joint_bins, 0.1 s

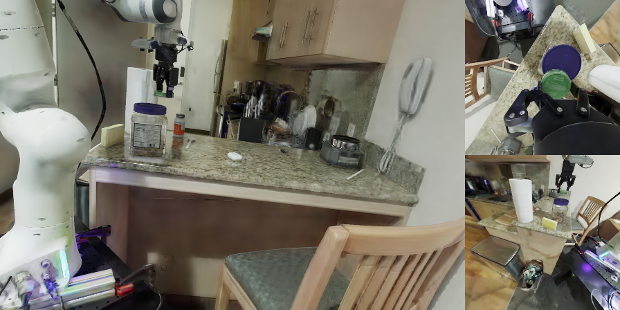R joints 3 -14 20 -116 4 104 29, 447 207 218, 2 -2 -100, 16 99 -1, 71. Camera -197 -662 344, 75 60 -28, 65 -74 15

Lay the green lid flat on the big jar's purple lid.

129 127 129 127 128 128 129 90
